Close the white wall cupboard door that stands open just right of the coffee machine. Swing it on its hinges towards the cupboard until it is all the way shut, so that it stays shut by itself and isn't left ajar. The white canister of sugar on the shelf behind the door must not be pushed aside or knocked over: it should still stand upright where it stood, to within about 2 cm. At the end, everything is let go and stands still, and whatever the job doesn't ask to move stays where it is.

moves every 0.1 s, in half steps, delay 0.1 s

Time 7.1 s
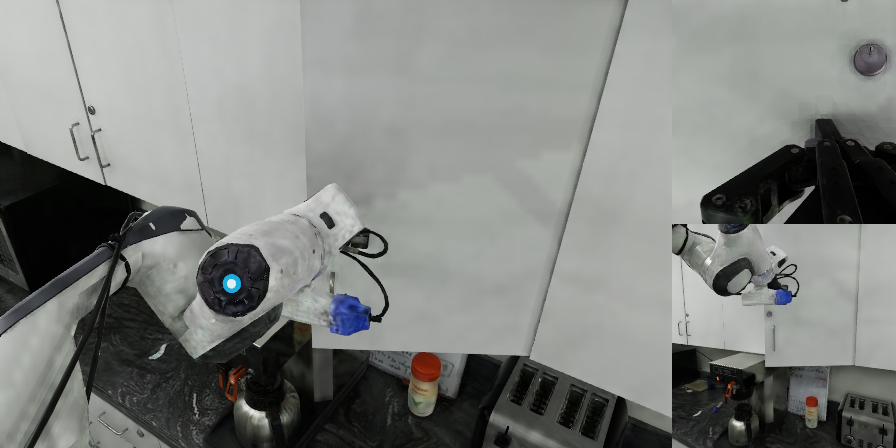C533 R502616433530537588405501532000e408599291

R520492651512504499500
R527492640510504499500
R530490634508504499500
R533488613506504499500
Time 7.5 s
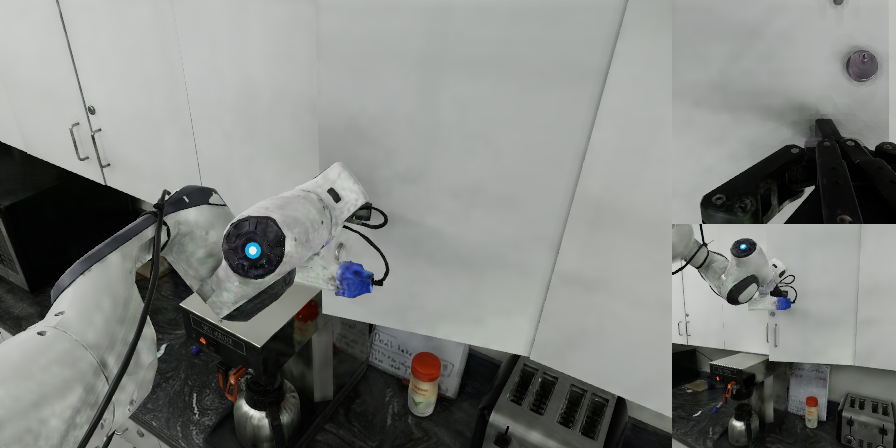C533 R505617453530534589405501531000e419596305

R537486597506506499500
R535486571506506501500
R531488553506506501500
R523490530506506501500
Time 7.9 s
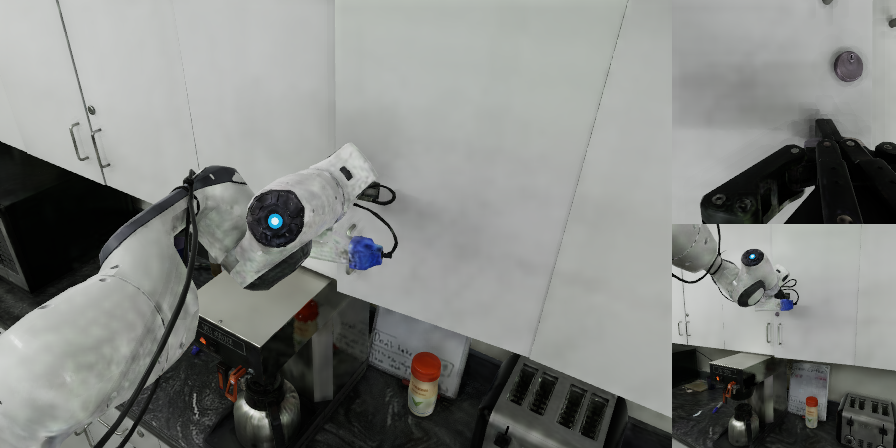C533 R509616466530533589405502531000e425596317

R515494515504506502500
R509496505504506504500
R504498502504506504500
R500500502504504504500
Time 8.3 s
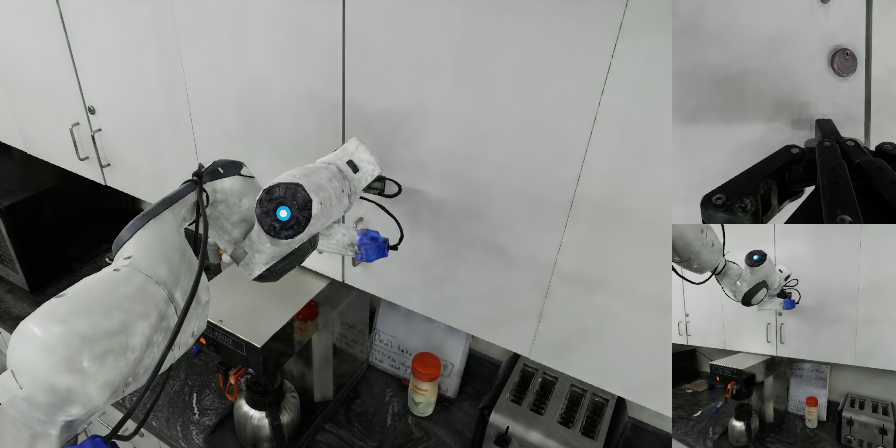C533 R511615468531532590405502532000e426596320

R498502502504504504500
R498502502
R498504502
R496504502
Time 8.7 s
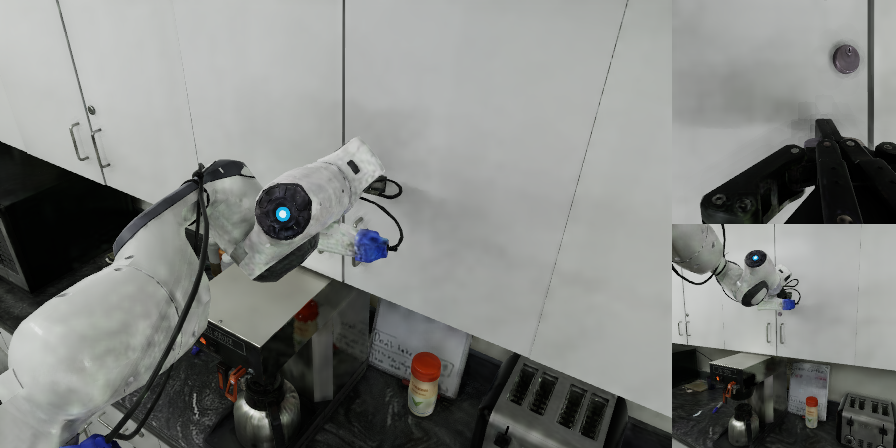C533 R512614468531531590406500533000e426596320

R496506500
R496504498
R498504498
hold
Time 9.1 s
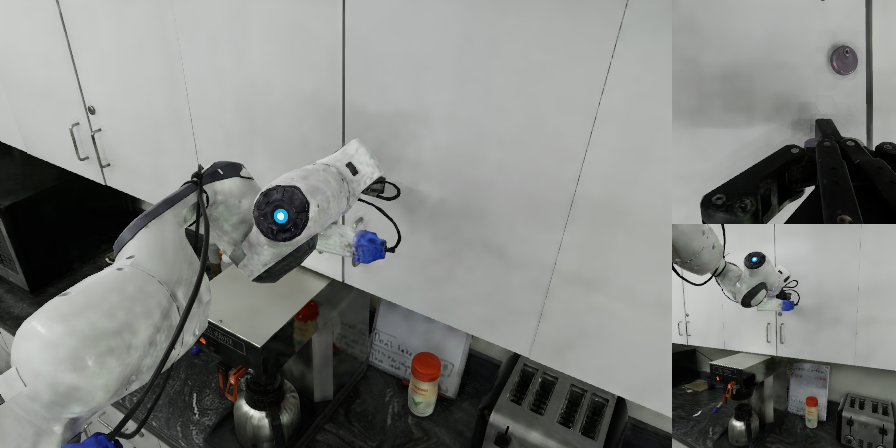C533 R511615469532531590406499533000e426596320

hold
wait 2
R490500483498500498540
R481500468498500500540
R460498437498500500540
